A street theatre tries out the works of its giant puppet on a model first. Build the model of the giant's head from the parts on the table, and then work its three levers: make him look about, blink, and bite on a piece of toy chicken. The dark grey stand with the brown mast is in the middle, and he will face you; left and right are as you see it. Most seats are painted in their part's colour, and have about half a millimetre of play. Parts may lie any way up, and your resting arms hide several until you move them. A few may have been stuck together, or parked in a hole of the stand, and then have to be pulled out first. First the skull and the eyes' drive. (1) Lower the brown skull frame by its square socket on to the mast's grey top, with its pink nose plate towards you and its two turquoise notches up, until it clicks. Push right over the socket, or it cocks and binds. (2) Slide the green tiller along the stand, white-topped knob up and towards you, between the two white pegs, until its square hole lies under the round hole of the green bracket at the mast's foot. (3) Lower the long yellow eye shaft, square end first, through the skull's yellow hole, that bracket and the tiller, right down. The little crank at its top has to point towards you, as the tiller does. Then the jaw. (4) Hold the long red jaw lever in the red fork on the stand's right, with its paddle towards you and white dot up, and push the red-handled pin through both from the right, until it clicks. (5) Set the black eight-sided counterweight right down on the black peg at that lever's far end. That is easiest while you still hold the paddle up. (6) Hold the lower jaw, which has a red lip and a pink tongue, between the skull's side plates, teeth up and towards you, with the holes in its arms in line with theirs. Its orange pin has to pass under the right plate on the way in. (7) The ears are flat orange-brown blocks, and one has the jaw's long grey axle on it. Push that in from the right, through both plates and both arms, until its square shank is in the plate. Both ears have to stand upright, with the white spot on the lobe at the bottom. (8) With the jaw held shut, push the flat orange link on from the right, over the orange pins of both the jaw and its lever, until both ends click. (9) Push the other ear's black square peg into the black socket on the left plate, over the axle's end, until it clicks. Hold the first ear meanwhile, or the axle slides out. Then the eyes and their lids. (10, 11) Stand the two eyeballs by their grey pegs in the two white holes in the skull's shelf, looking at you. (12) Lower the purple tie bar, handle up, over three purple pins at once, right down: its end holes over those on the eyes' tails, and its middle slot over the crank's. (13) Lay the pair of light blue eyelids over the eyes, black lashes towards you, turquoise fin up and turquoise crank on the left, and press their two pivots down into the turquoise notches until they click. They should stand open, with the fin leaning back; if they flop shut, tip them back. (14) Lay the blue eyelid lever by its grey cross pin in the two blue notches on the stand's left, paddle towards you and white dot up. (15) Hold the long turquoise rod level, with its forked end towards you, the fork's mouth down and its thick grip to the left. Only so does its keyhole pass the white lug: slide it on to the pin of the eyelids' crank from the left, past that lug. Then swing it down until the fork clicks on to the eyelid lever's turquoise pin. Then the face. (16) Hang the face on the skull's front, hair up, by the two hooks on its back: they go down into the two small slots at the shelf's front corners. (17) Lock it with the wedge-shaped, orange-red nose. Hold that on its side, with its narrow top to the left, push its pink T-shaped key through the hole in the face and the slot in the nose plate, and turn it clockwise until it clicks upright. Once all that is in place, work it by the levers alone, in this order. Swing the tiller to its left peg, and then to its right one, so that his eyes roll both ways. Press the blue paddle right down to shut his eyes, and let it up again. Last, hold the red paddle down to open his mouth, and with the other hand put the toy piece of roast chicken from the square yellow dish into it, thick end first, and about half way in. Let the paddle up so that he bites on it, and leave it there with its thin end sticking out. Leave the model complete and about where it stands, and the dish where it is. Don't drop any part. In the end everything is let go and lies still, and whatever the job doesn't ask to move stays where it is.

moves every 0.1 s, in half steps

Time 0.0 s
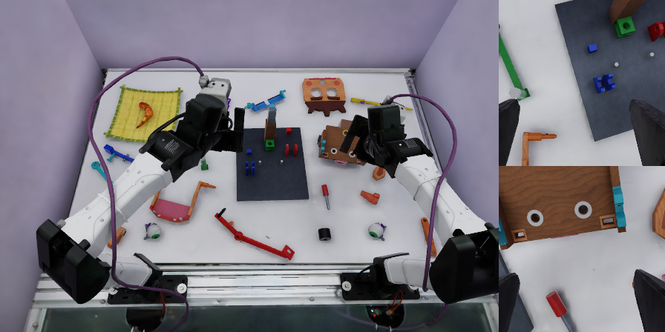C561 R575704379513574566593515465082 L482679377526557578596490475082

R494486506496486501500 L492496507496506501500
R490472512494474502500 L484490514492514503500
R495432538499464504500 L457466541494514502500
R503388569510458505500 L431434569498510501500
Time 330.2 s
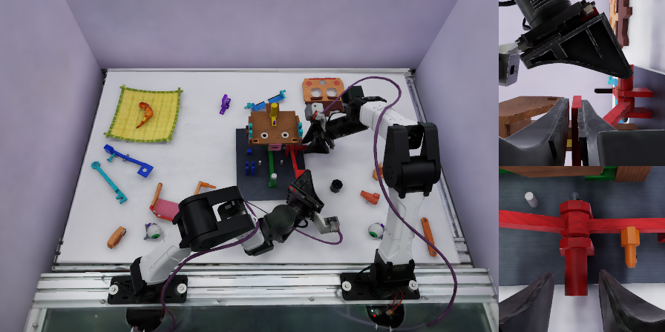C561 R539728396414551497498502600032 L540714366565500576502600499010

R513506506
R513506506
R510506505
R508506506
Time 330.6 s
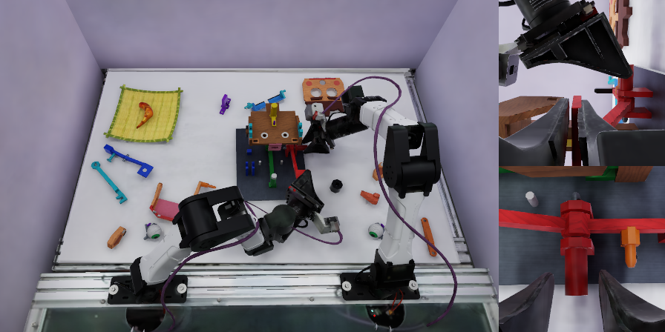C561 R540727396414551497498501600032 L540714366565500576502600499010

R508508504
R508506504
R505504502
R503502501
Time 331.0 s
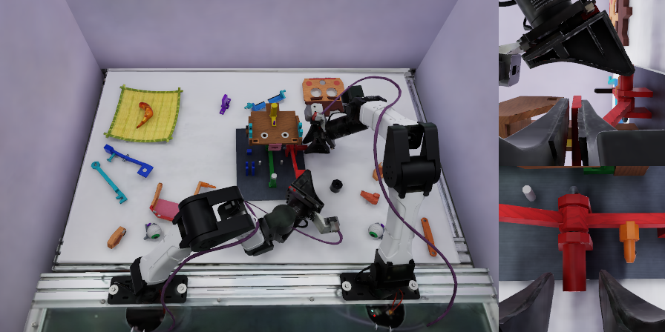C561 R540728397415553498498501600032 L540714366565500576502600499010

hold
hold
hold
R513494493498498501500
R524488485496496501500
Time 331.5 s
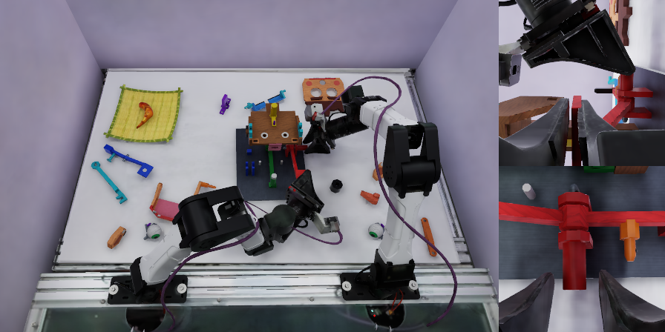C561 R541728397415553497498501600032 L540714366565500576502600499010

R541476490
R551468494499498503500
R561462487501504502500
R567458474503508501500
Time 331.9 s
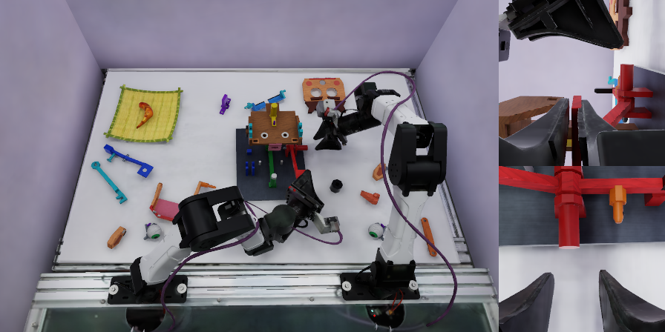C561 R550725398416554499499500600032 L540714366565500576502600499010

R551466469501508502500
R546458451503514503518
R545456437505518502518
R551458424505524502513
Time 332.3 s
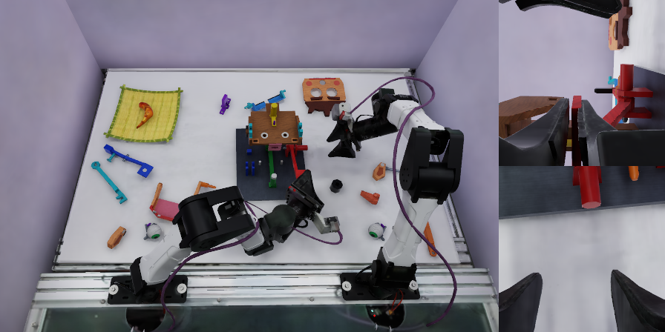C561 R559722391416554505507502600049 L540714366565500576502600499010

R542460451509522501500
R537472450508528504500
R530488442506532504500
R527500433502534506500
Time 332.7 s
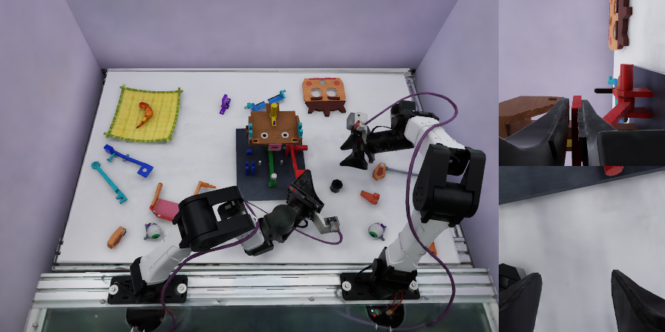C561 R565719383417554516518499598050 L540714366565500576502600499010

R527500433505536507500
R521502441508536506500
R513512442506532506500
R508518450507528508500
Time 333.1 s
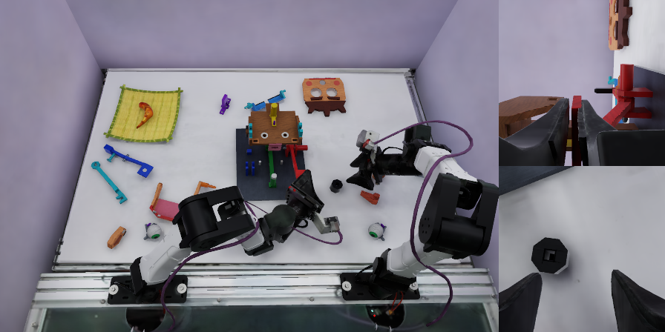C561 R570721370422554531537500593050 L540714366565500576502600499010

R505518466507522508500
R503522473505518507500
R501520478505516507500
R498512484506512506500
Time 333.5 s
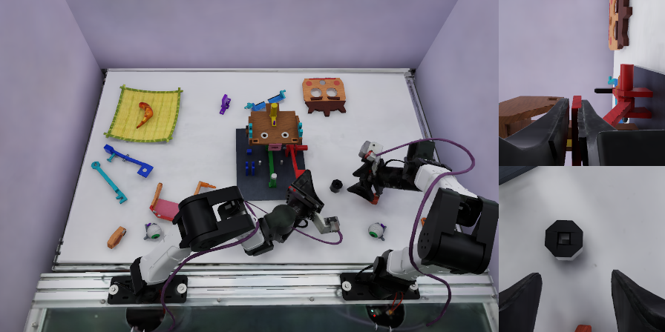C561 R571725365424553538544500590050 L540714366565500576502600499010

R498510488506508506500
R495508493505506507500
R494512494502504506500
R492516488500504506500
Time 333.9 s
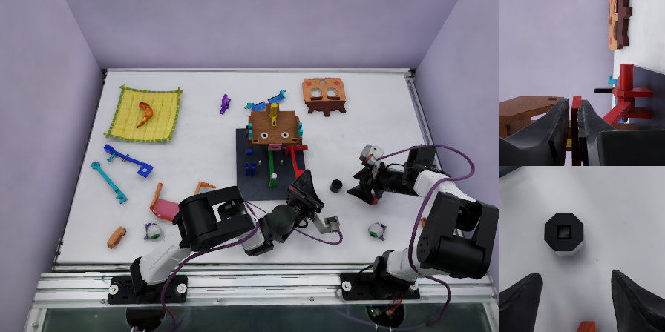C561 R572727364425552541548499588050 L540714366565500576502600499010

R492518488498504507500
R492518488498504507500
R492512490500502506500
R493510492500502506500
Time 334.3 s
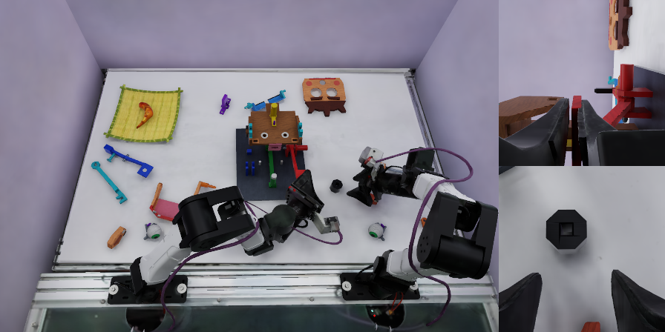C561 R572729364426552542549499587050 L540714366565500576502600499010

R493508492500502506500
R492508490498502507500
R492508488498500507500
R492506488498500507500
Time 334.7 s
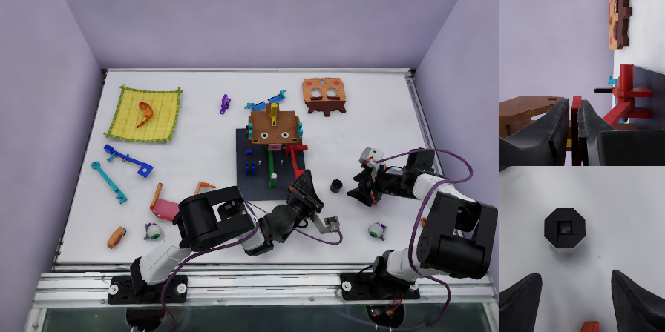C561 R572729364426552542549498587050 L540714366565500576502600499010

R490504491498500507500
R492500494500500506500
R494498500
R496496501
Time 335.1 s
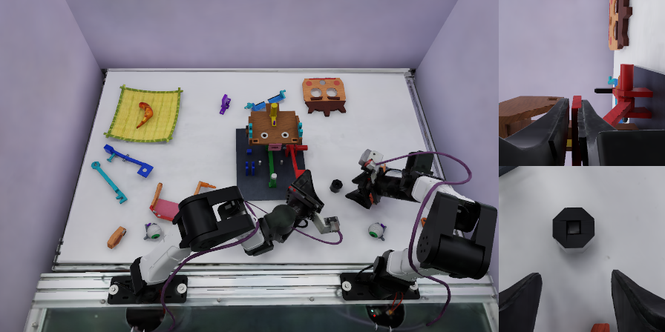C561 R571730362425550542549501587050 L540714366565500576502600499010

hold
hold
hold
hold
R490506512501502497500
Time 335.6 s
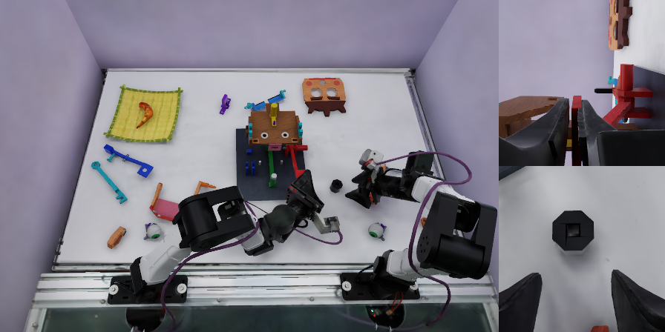C561 R571730363424550543549500587050 L540714366565500576502600499010

R480514526503504497500
R482512526
R479516525
R485520522500504494500
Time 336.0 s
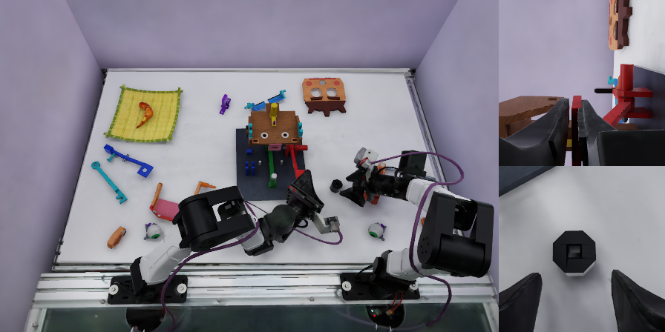C561 R567730365423548543549500587050 L540714366565500576502600499010

R489522517498504494500
R489522517497502492500
R493518517499504492500
R492518518501504491500
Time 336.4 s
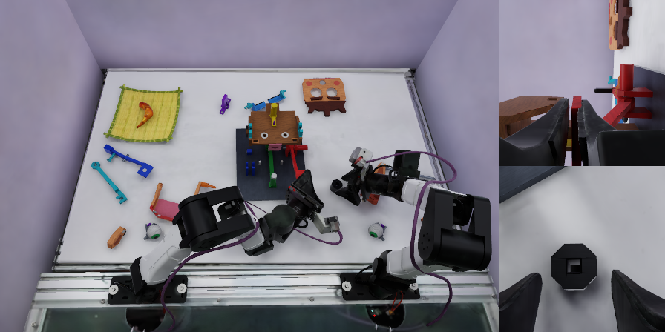C561 R564732366423547542549501587050 L540714366565500576502600499010

R492520513499504492500
R493520511499504492500
R493520511499502492500
R495518510499502492500
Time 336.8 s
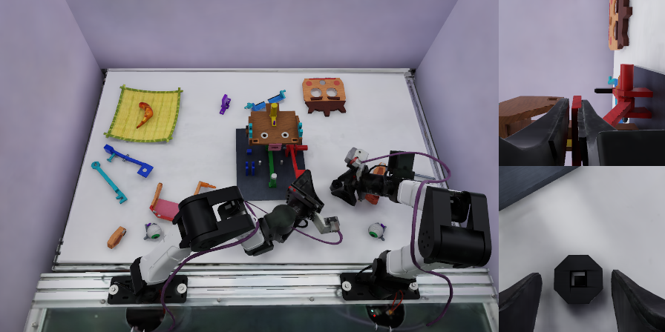C561 R562734366422548542548502588050 L540714366565500576502600499010

R500516511499502492500
R503512509499504492500
R505510509501504491500
R505510507501504491500
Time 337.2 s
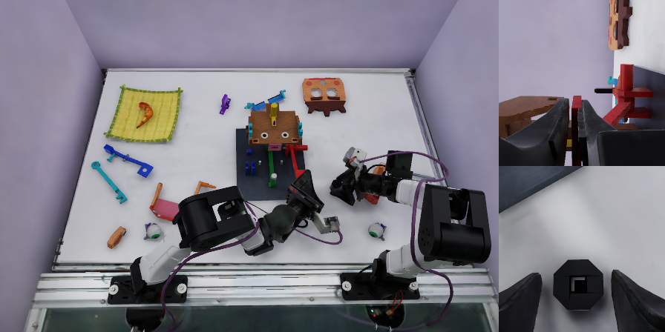C561 R561734367423548541548503587050 L540714366565500576502600499010

R506510506501504491500
R506508504500502494500
R506506504
R503504503
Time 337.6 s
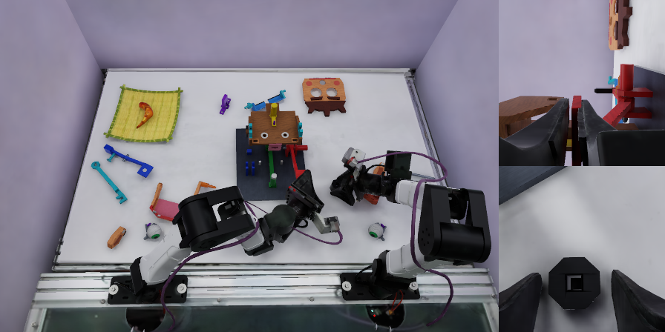C561 R562736367425550542550501587050 L540714366565500576502600499010

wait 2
R499496503
R499496503
R499496503
R499496503
R499496503
R499496503
R499496503
R499496503
R499496503
R499496503
R499496503
R499496503
R499496503
R501496502
R501496502
